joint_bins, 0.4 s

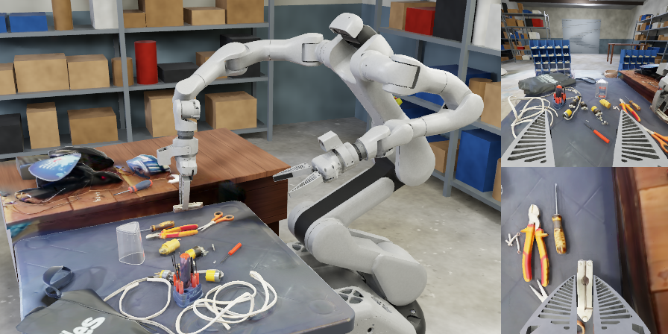R joints 39 -26 -113 -64 159 -45 -49, 572 -115 58, 8 7 -100, -3 -100 -7, 27. L joints 127 -2 -8 -164 -6 16 -7, 349 247 232, 94 -3 -33, -3 -100 1, 119. Camera 989 1682 864, -33 -88 -34, -94 35 0

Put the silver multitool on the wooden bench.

129 128 128 127 128 128 127 43 128 128 128 128 128 128 128 253
